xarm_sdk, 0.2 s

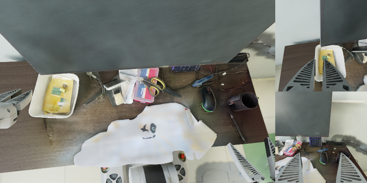R 357 -253 231, 93 1 -36, 2 -100 1, 119. L 589 438 205, 57 -12 -81, -19 -98 0, 25. Camera 398 158 772, 28 -14 -95, -11 -99 11
right.set_servo_cartesian([356.8, -253.4, 231.2, 178.1, -68.8, 2.8])
right.set_gripper_position(842)
left.set_servo_cartesian([588.5, 437.8, 204.6, 179.7, -35.8, -10.9])
left.set_gripper_position(178)

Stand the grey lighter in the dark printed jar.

right.set_servo_cartesian([367.7, -242.6, 210.8, 183.2, -67.8, -1.9])
left.set_servo_cartesian([588.6, 437.7, 204.7, 179.6, -35.9, -10.9])
left.set_gripper_position(187)
